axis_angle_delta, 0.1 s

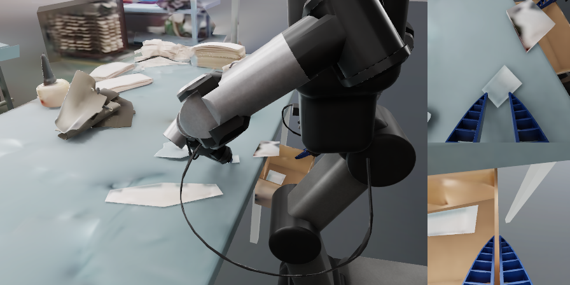R -27 -387 -87, 60 -26 -76, -35 -93 5, 5. L 239 -159 13, -31 -59 -74, -89 46 -1, 34. Camera 113 769 603, 15 -86 -49, -99 -17 0

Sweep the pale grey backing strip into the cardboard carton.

right position: 0.0 0.0 0.0; rotation: -0.04 -0.79 -0.61 0.1; gripper: 0.0
left position: -3.8 -2.4 -0.2; rotation: -0.85 0.44 0.29 3.4; gripper: 3.3
